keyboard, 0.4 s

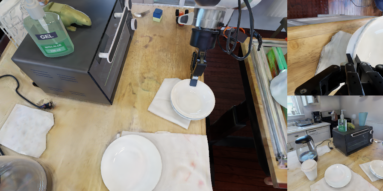R 168 519 317, -10 77 -63, -12 -63 -76, 7. Camera 574, 1 89 46, 100 -1 0

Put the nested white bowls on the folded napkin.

> f6 x7
